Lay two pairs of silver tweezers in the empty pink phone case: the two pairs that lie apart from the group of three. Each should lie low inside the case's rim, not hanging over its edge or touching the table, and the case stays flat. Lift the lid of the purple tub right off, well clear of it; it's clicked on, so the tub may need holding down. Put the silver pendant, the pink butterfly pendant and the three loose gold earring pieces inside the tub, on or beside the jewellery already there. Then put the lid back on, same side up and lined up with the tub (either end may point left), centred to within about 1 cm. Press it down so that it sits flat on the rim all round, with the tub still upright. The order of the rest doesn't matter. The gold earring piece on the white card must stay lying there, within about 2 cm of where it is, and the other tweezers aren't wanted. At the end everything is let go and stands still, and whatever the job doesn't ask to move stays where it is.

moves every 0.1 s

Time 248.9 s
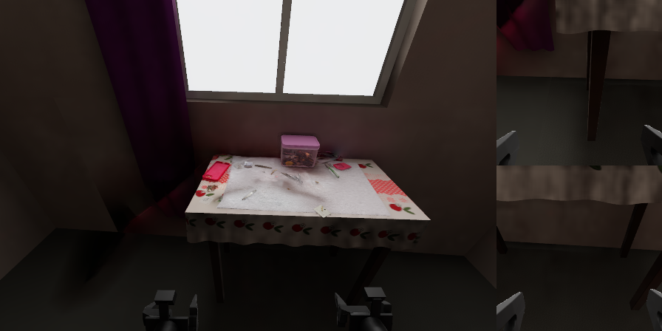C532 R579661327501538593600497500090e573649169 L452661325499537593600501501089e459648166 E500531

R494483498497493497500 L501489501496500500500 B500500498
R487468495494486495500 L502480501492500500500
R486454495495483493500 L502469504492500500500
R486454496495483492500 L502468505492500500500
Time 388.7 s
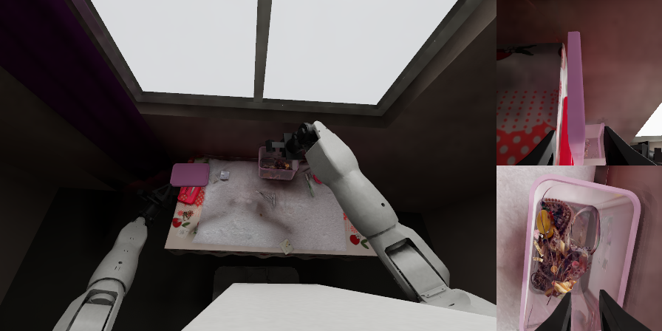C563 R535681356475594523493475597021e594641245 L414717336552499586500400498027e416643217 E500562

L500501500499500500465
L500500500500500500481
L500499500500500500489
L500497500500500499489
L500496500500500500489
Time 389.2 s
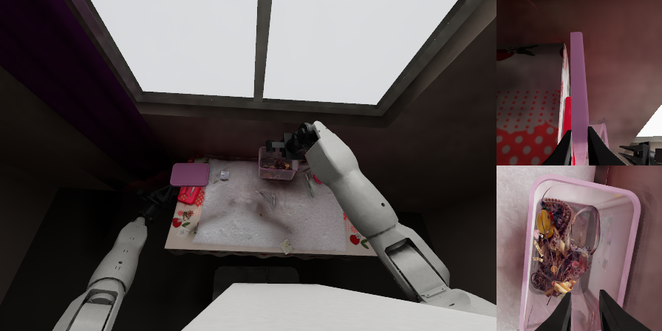C563 R535681356475594523493475597021e594641245 L414717336552499586500400499012e416643217 E500562

L500492500
L500487499
L500482497
L500477497
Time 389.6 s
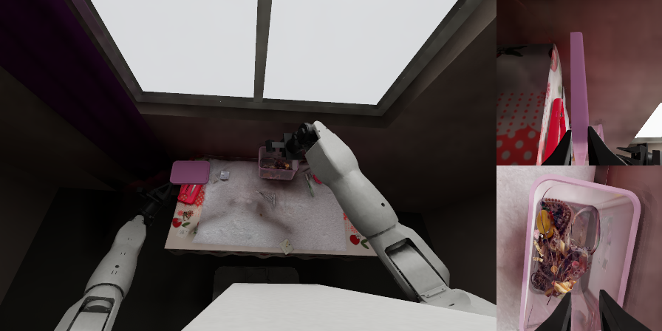C563 R535681356475594523493475597021e594641245 L415712337551499586501400499012e416643212 E500562

L499468497
L498463497
L499476496e488492482
L500492496e490494493
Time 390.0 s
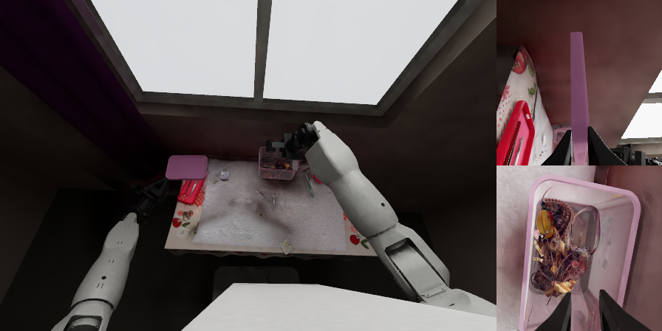C563 R535681356475594523493475597021e594641245 L415701337552499586500400499012e413641204 E500562

L499501496
L497498499
L499499499
L499499499
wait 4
L517483502
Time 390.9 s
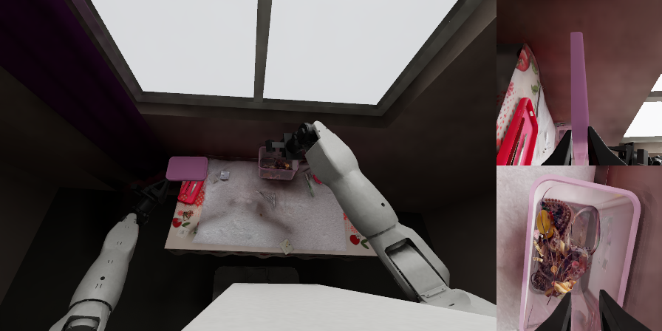C563 R535681356475594523493475597021e594641245 L415701337551500586501400500012e412641203 E500562

L534468504
L542465503
L541477501
L535483501
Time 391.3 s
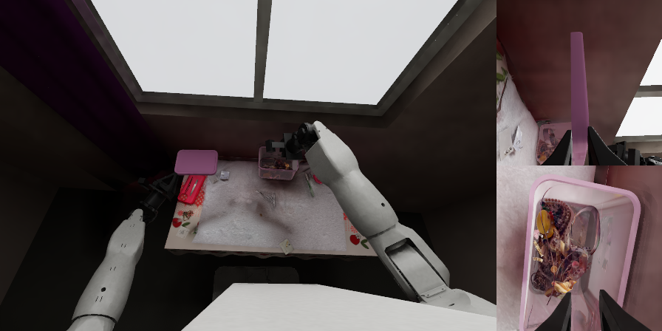C563 R535681356475594523493475597021e594641245 L428690338552500586501400499012e415642196 E500562

L522488500
L524490501
L530494502500501500490
L538492503501502500490
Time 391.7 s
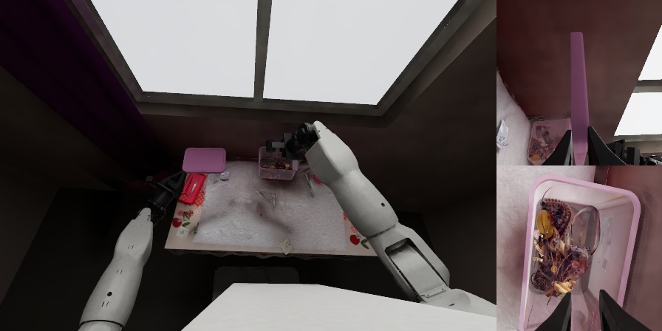C563 R535681356475594523493475597021e594641245 L438687339552499586501400499012e419643193 E500562

L528494502
L525496502
L530497503501501500490
L538496504
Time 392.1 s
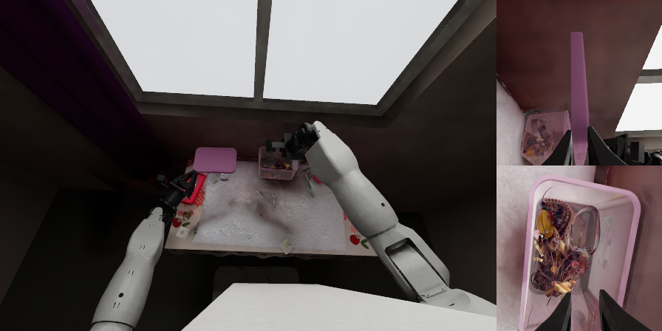C563 R535681356475594523493475597021e594641245 L450687339553499585501400498012e424645192 E500562

L529498502
L527496504501501500490
L529496505
L536495506502501501490e523506504
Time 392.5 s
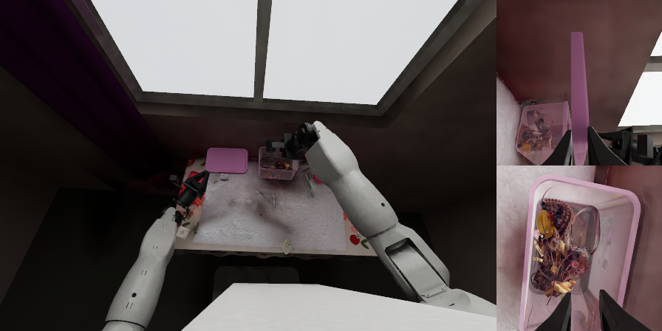C563 R535681356475594523493475597021e594641245 L459687339554499584502400498012e428646192 E500562

L528495504e520505503
L529496504501501499490
L531497504
L535495506502501500490
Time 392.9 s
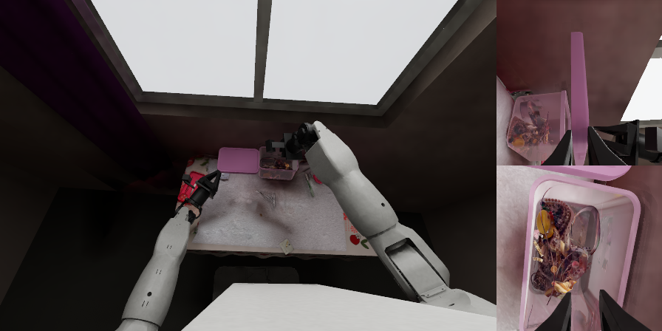C563 R535681356475594523493475597021e594641245 L473687339555499584502400497012e436648193 E500562

L526494505
L528496505501502500490
L530498505
L535497507
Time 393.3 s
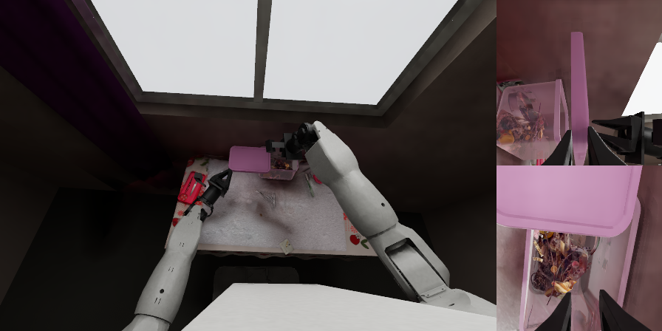C563 R535681356475594523493475597021e594641245 L483687340556498583502400496012e440649194 E500562

L527496505
L527497505
L529499507501501501490
L533499509e525503510
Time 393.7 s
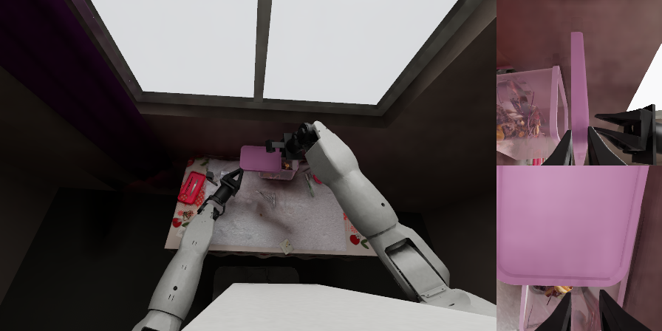C563 R535681356475594523493475597021e594641245 L494687341557498582502400496012e446650196 E500562

L527496508e523502507
L524495506
L519498506
L515499507
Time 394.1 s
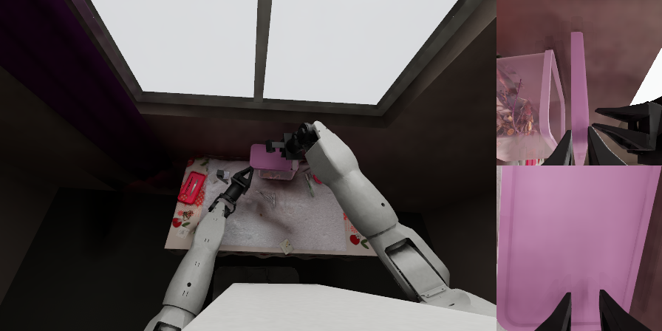C563 R535681356475594523493475597021e594641245 L505687343557497582501400495012e454651198 E500562

L514498507
L513497505
L512497504
L509498504
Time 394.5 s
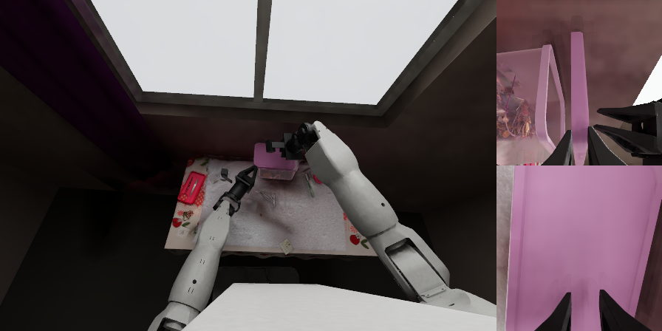C563 R535681356475594523493475597021e594641245 L509687344557497582502400495012e456651200 E500562

L508498504
L509497504
L509497504
L507498503
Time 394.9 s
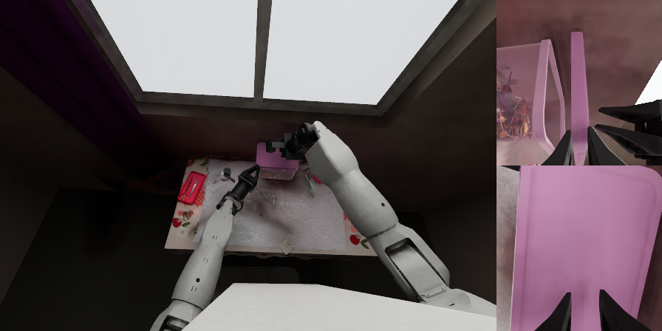C563 R535681356475594523493475597021e594641245 L512688345557497582502400495012e458652201 E500562

L503497502
L501497502
L501498502
L501498501
L501497502
L501498501
L500498501
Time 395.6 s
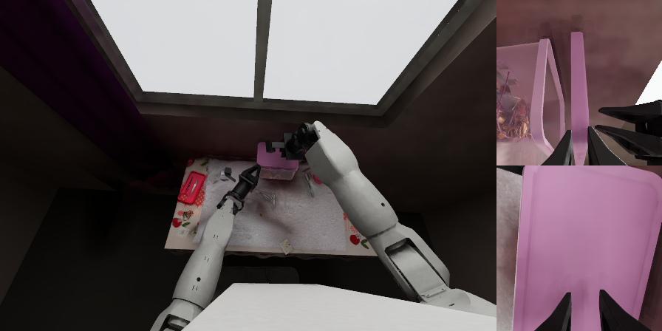C563 R535681356475594523493475597021e594641245 L512687346557497582502400495012e458652201 E500562

hold
hold
R499503501500500500480 L503501500499500500490
R498508502499500500480 L505502501498500501490
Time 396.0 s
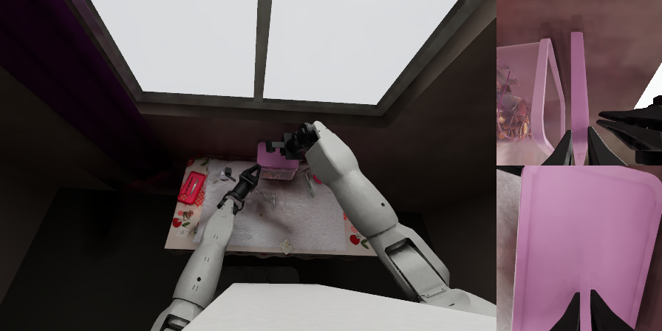C563 R535682356475594523494475597004e594641245 L513688346557498582502400496012e458652201 E500562

R498509502499500500493 L506502501498500501490
R497508501 L505501501498500501490
R496507501 L503501501
R496507501 L502502500
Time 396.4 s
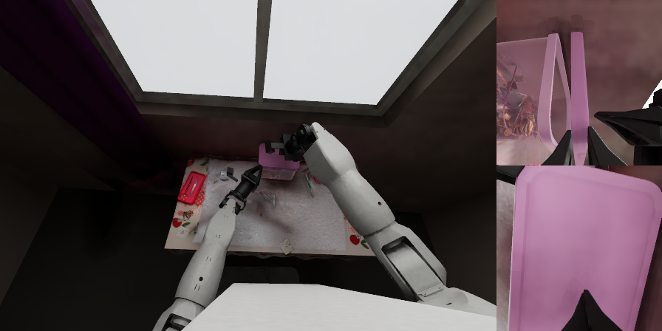C563 R535685357475594523494475597000e593641246 L514689346557501582504400499012e460652202 E500562

R496507500 L501503500
R496506501 L500503500
R497504500
R498501500
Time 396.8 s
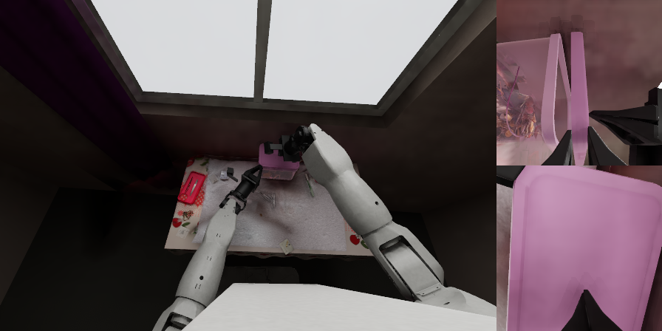C563 R534687357475594522494475597000e592641246 L514690346557501582503400498012e460652202 E500562

hold
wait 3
R499504499 L500500499500500501514
R499507500 L500500499500500501508
R500509498 L500499499500500500506
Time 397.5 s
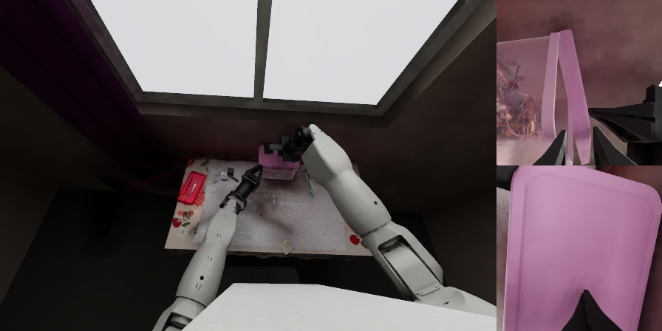C563 R534688358475594523494475597000e592641246 L515690346557501582504400498020e460652202 E500562

R500508497
R500506497
R501506496
R501506495 L498499498
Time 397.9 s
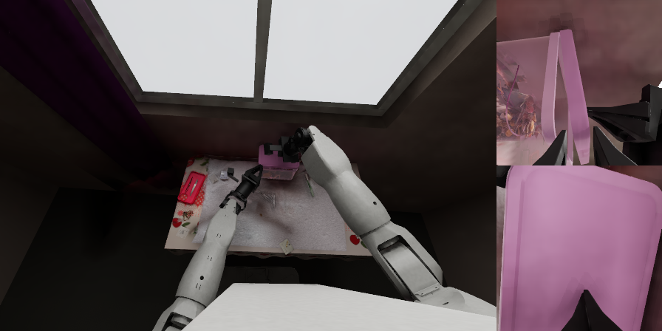C563 R534689358475594524494474596000e591641246 L515690346557501582504400498020e460652202 E500562

R501507494 L497499495
R502509493 L495499491
R504512491 L492501487e489498488
R504514490 L489502485e488498486
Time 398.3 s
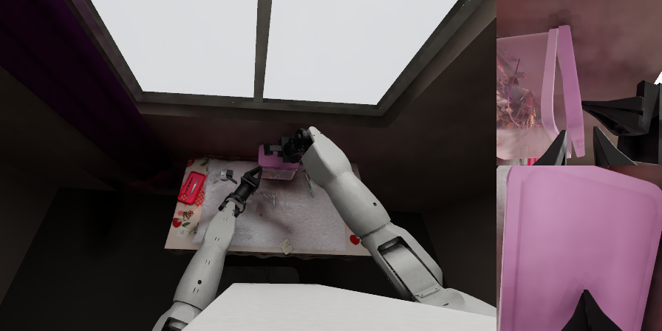C563 R534690358474593525494472596000e591642245 L513690343557501582504400498020e458651199 E500562

R504516488 L486501484
R504518487 L490500484
R504519487 L491499485
R504516488 L491499488
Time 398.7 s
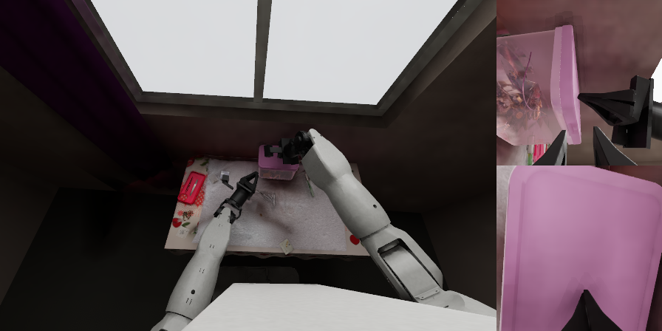C563 R534691358473593526494471596000e591642244 L509690338557501582505400498020e455651194 E500562

R504515488497500499500 L492498490
R501502493497500499500 L495499494
R498490498497500499500 L498499497
R497487500497500499500
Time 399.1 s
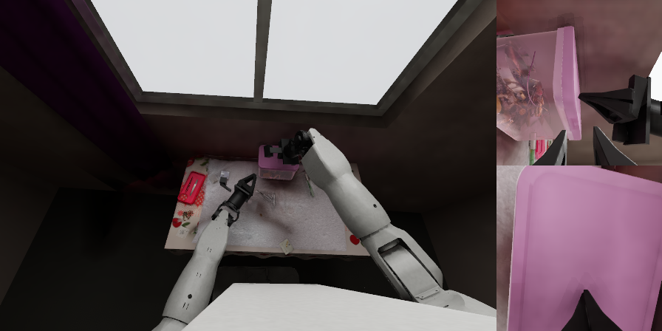C563 R534691357474594523494474596000e591642244 L508690336557501582505400498020e453650192 E500562

R500481500
R504478497
R506480495
R509486496
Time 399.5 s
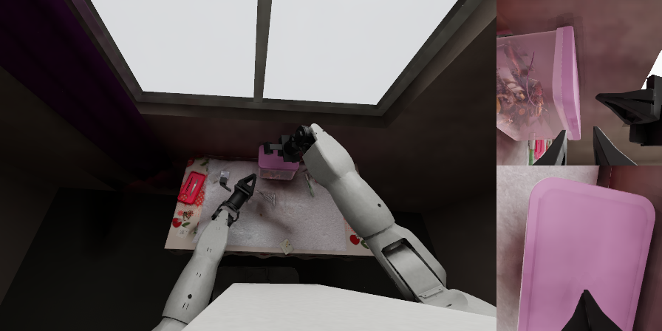C563 R533684355473594523493475596000e593641245 L508690336557501582504400498020e453650192 E500562

R508488497
R506490497
R504492497
R504493496
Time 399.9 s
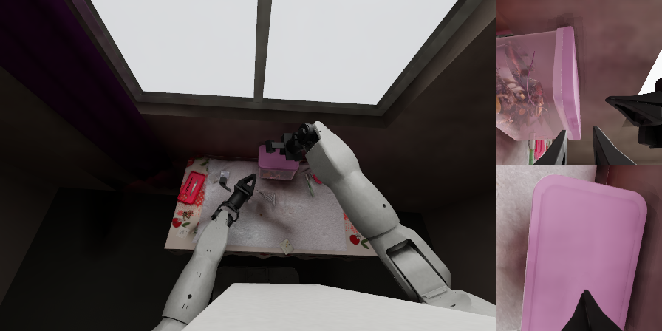C563 R535680355474594523493474596000e595641245 L508690336557501582504400498020e453650192 E500562

R505493496
R506493497
R505495498
R504498498
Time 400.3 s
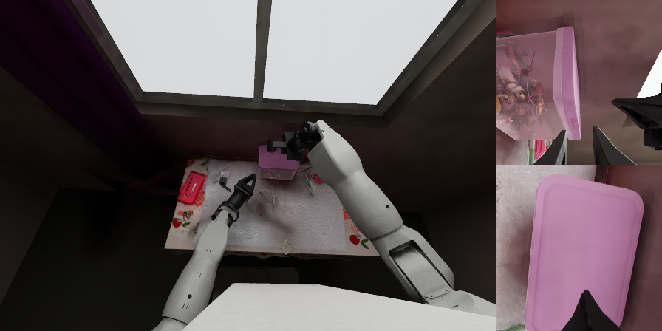C563 R536678354474594523493474596000e596641244 L508690336557501582504400498020e453650192 E500562

R503500498
R502500498
R503500498
R502499499
hold
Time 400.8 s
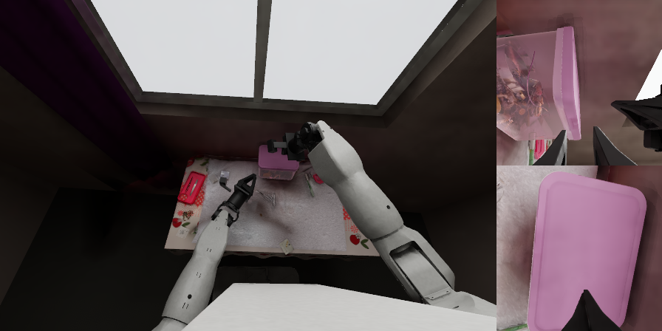C563 R536678354474594523493475597000e597641244 L508690336557501582504400498020e453650192 E500562

hold
hold
R505491492500500500540 L495494493500500500540
R509484486500500500540 L491490487500500500540
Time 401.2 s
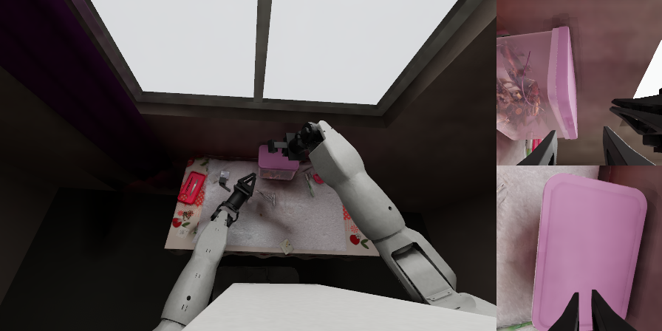C563 R537675352474594523493475597020e598641243 L507688335557500582504400497043e453650191 E500562

R511484485500500499540 L490491484499500500526
R508492491500500499531 L494497489499500501507
R505494492500500500518 L496498492
R505493492500500500507 L496496493
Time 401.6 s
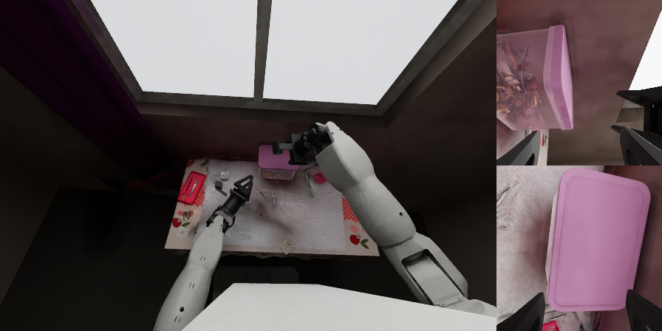C563 R539672348474594523493475597059e601640240 L504686330557501582504400498059e450649186 E500562

R505492492e514495497 L495494493
R505493494e514494499 L495497494
R506494495 L497499494
R503495496 L497498495
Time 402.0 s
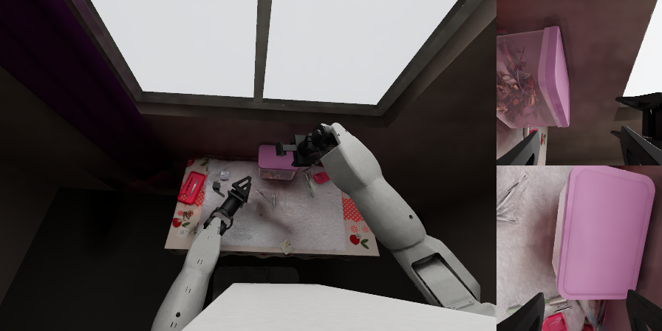C563 R542669345475594523494475597060e606639239 L502684328557500582504400497059e449648183 E500562

R502494495 L497497495
R502495494 L497498495
R502497496 L498499497
R502499498e508495501
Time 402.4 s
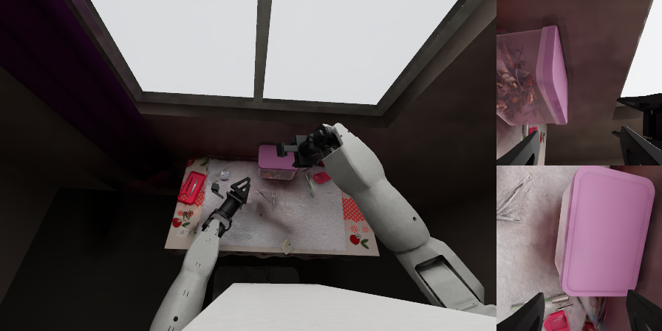C563 R542668343474594522494475597060e608639238 L501683327557500582504400497059e448648181 E500562

Re507495502
hold
R500497503
R499497503
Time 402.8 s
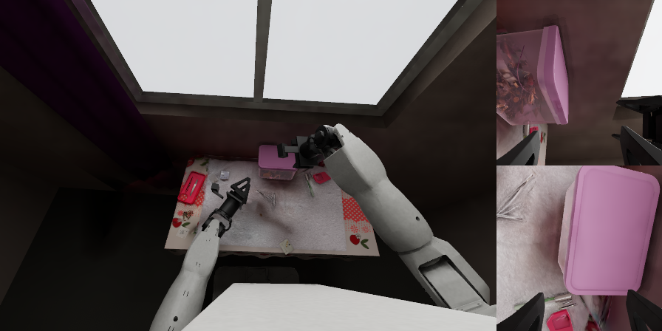C563 R543668343475594522494476597060e609638238 L501683327557501582504400498059e448648181 E500562

R499499501
hold
hold
hold
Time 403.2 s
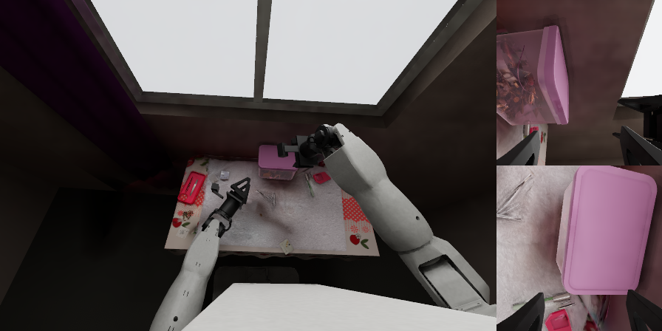C563 R543668343475594522493475597060e609638238 L501683327557501582504400498059e448648181 E500562

hold
hold
hold
hold
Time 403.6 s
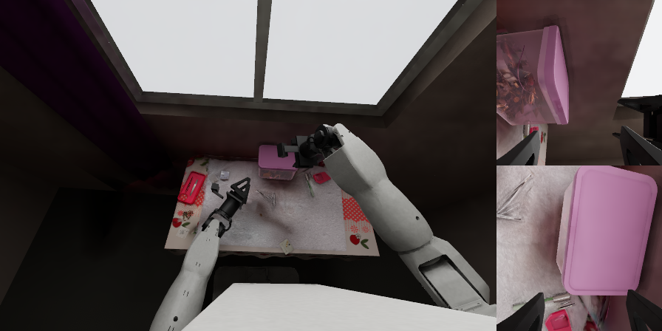C563 R543668343475594522493475597060e609638238 L501683327557501582504400498059e448648181 E500562

hold
hold
hold
hold
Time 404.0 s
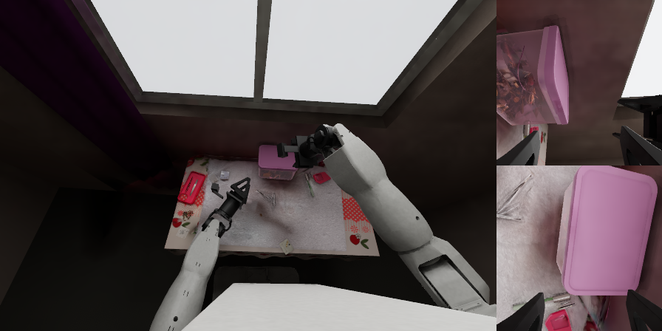C563 R543668343475594522493475597060e609638238 L501683327557501582504400498059e448648181 E500562

done
